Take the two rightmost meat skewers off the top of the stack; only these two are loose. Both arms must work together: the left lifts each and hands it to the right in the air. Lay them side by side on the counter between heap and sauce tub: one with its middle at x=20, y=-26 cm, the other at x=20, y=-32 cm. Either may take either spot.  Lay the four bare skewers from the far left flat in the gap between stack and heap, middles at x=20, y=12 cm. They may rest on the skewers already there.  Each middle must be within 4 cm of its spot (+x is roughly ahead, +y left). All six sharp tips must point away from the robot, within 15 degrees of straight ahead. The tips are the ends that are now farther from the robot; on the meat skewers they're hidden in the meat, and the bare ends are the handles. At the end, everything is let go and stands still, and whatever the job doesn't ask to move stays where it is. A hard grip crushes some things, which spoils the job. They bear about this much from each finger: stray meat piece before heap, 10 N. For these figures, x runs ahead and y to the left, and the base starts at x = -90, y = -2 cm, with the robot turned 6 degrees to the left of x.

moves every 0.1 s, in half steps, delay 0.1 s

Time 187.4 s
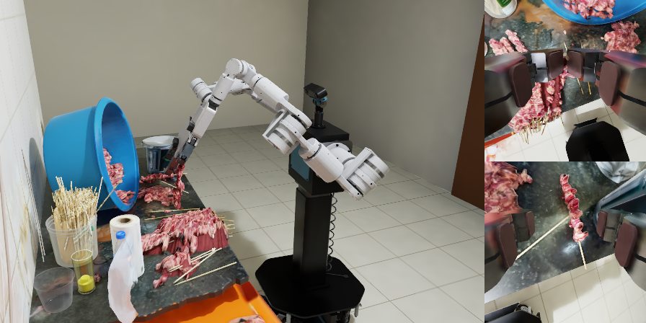C520 R410689752453585523503476597101e509589794 L436650660449586500501501600014e550598624 E500526

R558460415447538489500e507482525
R537468444467524492500e506488516
R513484479487508496500e502494507
R501494496
hold
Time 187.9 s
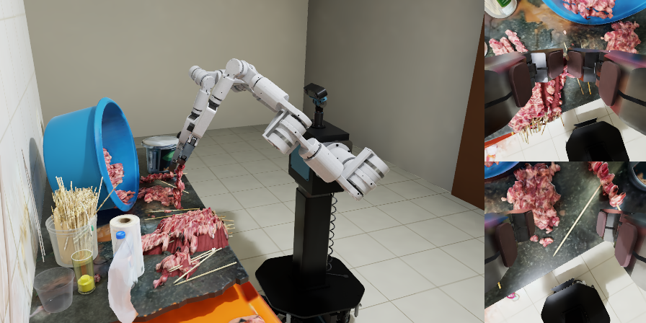C520 R418683740461592507520501598101e510586798 L436650660449586500501501600014e551598624 E500526

hold
hold
R504502495498502499500e500500500
R510506480490508497500e499498504
R520510462481514494500e497496510
R529512444472522490500e497494518
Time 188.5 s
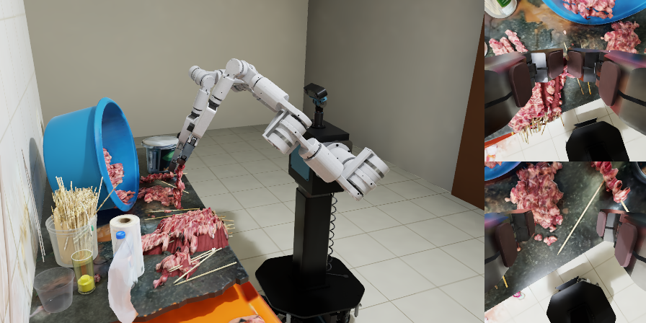C520 R420684735464593502526508596101e510586799 L436650660449586500501501600014e551598624 E500526

R539510430463530485500e496492522
R543504419457536483500e498490529
R546494414454540478500e497490530
R548484406452544473500e495492530
R544472407451550469500e495492532
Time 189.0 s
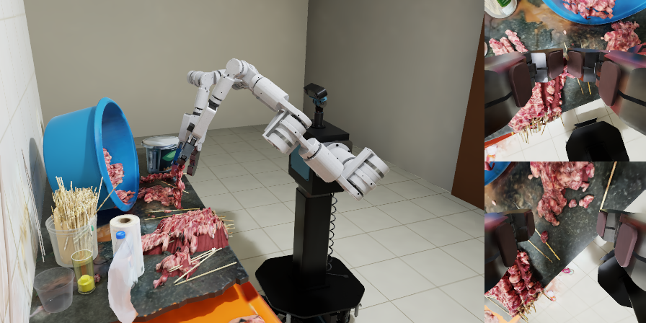C520 R432684712477594473561535571101e509584806 L436650660449586500501501600014e551598624 E500526

R542458408452552465500e495494532
R534448414453552461500e495494532
R528440421456552460500e497494532
R516436432459550461500e497494530
R511436443463544462500e498494529
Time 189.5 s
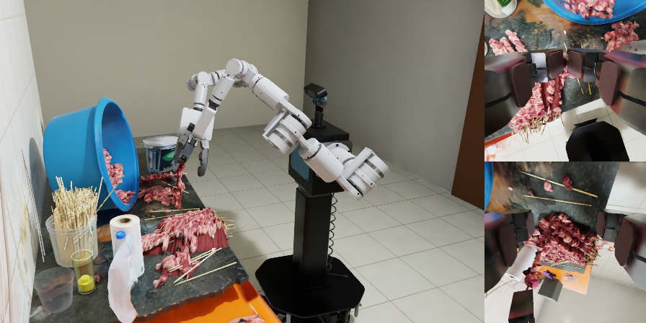C520 R441670689489581443595525516101e508582814 L436650660449586500501501600014e551598624 E500526

R502440457469538464500e497496524
R497448468476532470500e499498518
R496462478481522478500e500498515
R499478489489512488500e499498510
R497492497497506495500e499498504
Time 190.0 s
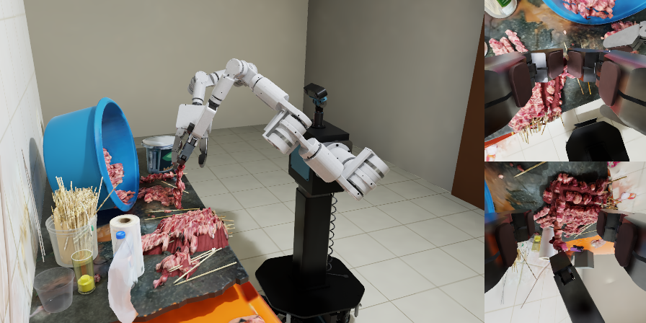C520 R441658681491570429599501488101e508582819 L436650660449586500501501600014e551598624 E500526

hold
hold
hold
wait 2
R498508493500500500470
R496516484500500500470
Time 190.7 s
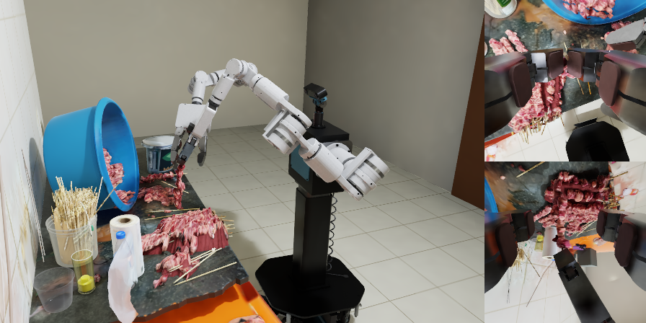C520 R440658681490570429599500487064e507582819 L436650660449586500501501600014e551598624 E500526

R495520480500500500506
R494518479
R494518479
R494520479500498500505
R495518482
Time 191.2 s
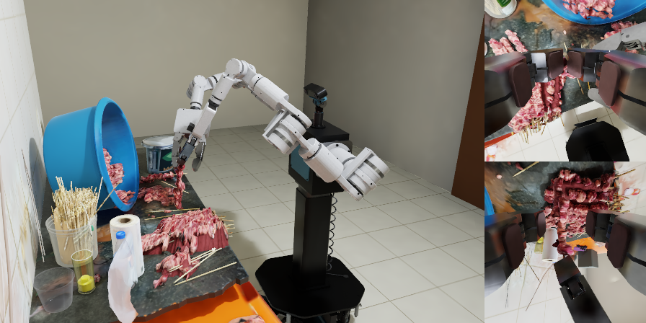C520 R439663676491570429599500488073e505585815 L436650660449586500502501600014e550598624 E500526

R495518482
R494518479
R494520479500500500505
R494520479
R495520480
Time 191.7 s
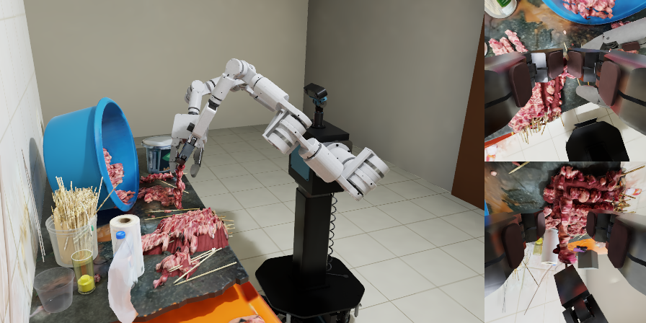C520 R437668671491570429599500488069e502588811 L436650660449586500502501600014e550598624 E500526

R495518482
R495516482500500500505
R497510489
R499510489
R497510489
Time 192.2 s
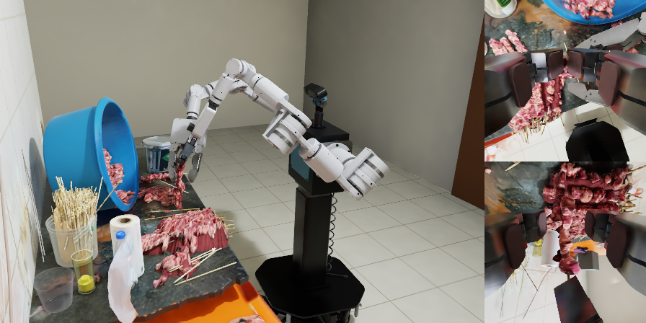C520 R436671667491570429599500487069e500591807 L436650660449586500501501600014e551598624 E500526

R497512489
R495510488
R497510489
R498508491500500500505
R498506493
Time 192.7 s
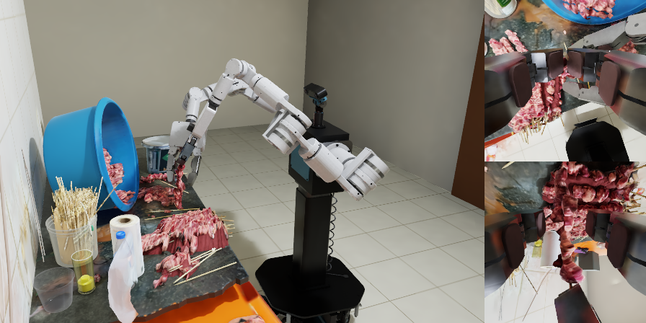C520 R435674664491570429599500488073e499593805 L436650660449586500501501600014e550598624 E500526

R498506493
R498506493
R498506493500500500506
R498506493
R499504496
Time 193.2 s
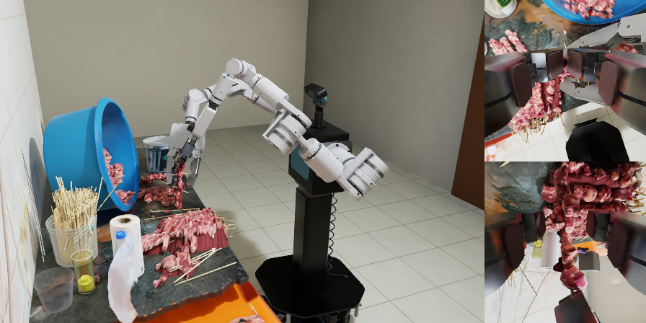C520 R434675662491570429599500488068e498594803 L436650660449586500502501600014e550598624 E500526

R499504496
R499502496
R499502496
R499502498
R499502498500500500505
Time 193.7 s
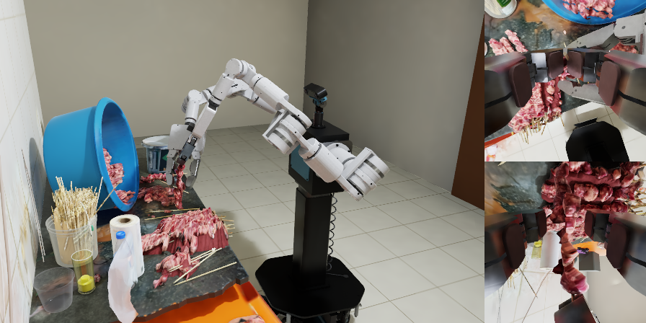C520 R434676661491570429599500488072e498595802 L436650660449586500502501600014e550598624 E500526

R499502496
R499504496
R499504496
R499504496500500500506
R499502498
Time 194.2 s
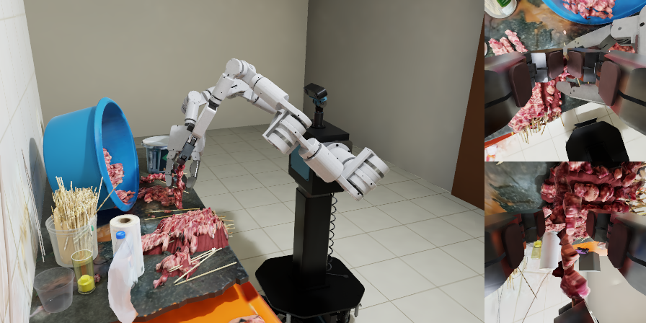C520 R434677660491570429599500488073e498595801 L436650660449586500502501600014e550598624 E500526

R499502498
hold
hold
hold
hold
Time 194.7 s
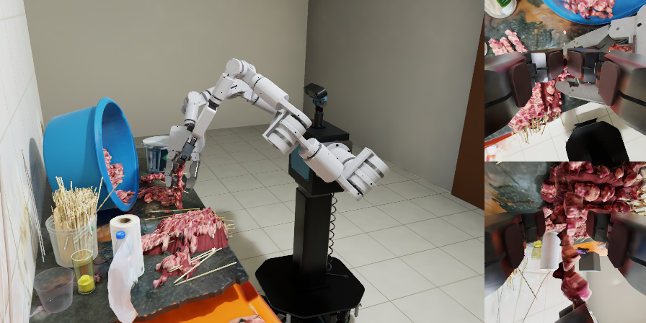C520 R434677660491570429599500488068e497596801 L436650660449586500502501600014e550598624 E500526

hold
hold
hold
hold
hold
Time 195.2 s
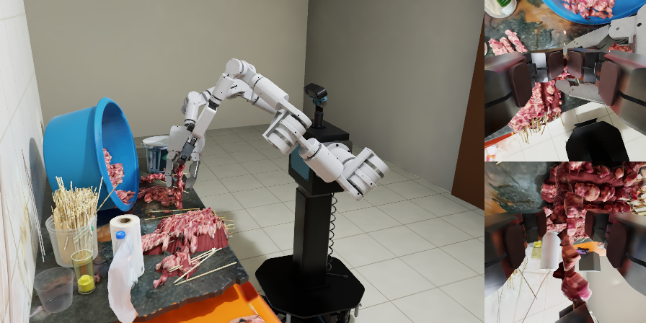C520 R434677660491570429599500488072e497596801 L436650660449586500502501600014e550598624 E500526

hold
hold
hold
R500500500500500500505
hold
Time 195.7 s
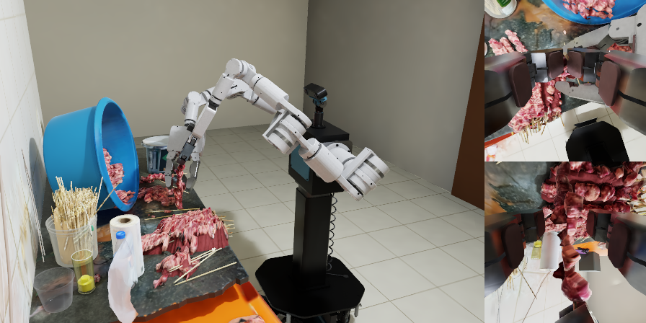C520 R434677660491570429599500488073e497596801 L436650660449586500502501600014e550598624 E500526

hold
hold
hold
hold
hold
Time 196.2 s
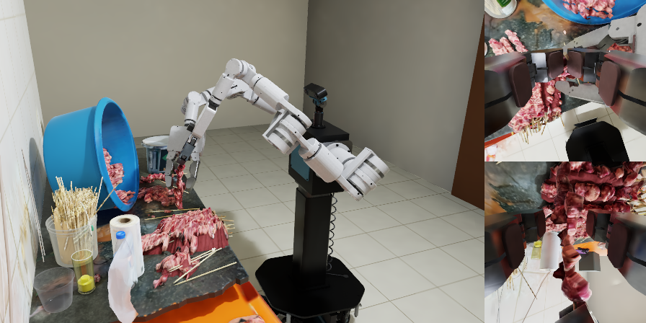C520 R434677660491570429599500488068e497596801 L436650660449586500502501600014e550598624 E500526

hold
hold
hold
hold
R500498500500500500505
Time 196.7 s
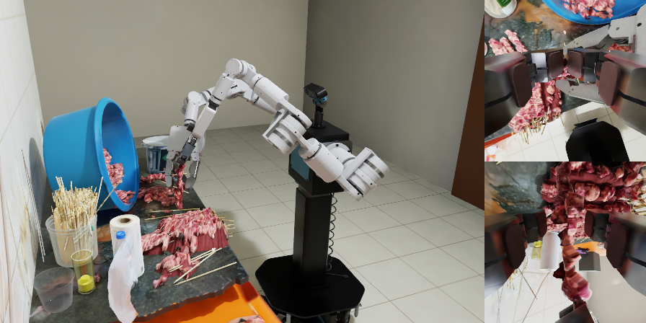C520 R434677660491570429599500488072e497596801 L436650660449586500502501600014e550598624 E500526

hold
hold
hold
R500500500500500500506
hold
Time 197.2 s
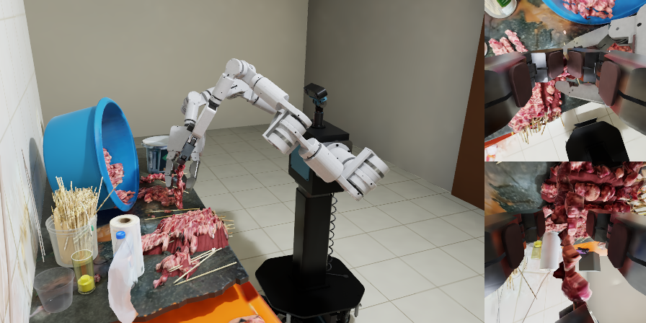C520 R434677660491570429599500488072e497596801 L436650660449586500502501600014e550598624 E500526

hold
hold
hold
hold
hold
